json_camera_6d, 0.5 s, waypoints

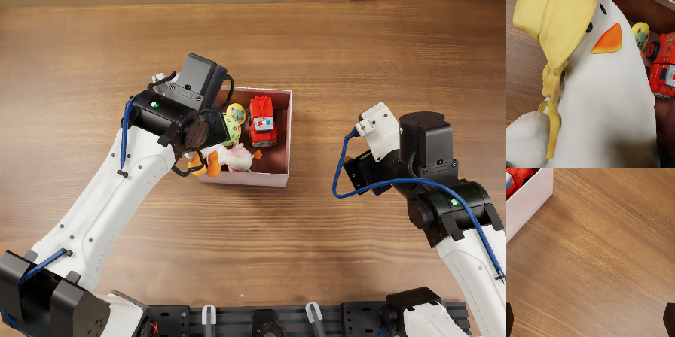R 211 -38 745, -15 -36 92, 85 -53 -8, 94. L -98 -64 766, 1 -4 100, 95 -32 -2, 63. Camera 896, 0 -31 -95
{"right": {"position": [0.211, -0.038, 0.745], "rotation": [-0.514, -0.767, -0.384, 0.845, -0.529, -0.075], "gripper": 0.094}, "left": {"position": [-0.098, -0.064, 0.766], "rotation": [-0.320, -0.947, -0.036, 0.948, -0.319, -0.019], "gripper": 0.063}}

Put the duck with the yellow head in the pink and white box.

{"right": {"position": [0.211, -0.038, 0.745], "rotation": [-0.514, -0.766, -0.385, 0.845, -0.529, -0.076], "gripper": 0.095}, "left": {"position": [-0.037, -0.094, 0.782], "rotation": [-0.102, -0.994, -0.046, 0.991, -0.098, -0.092], "gripper": 0.055}}
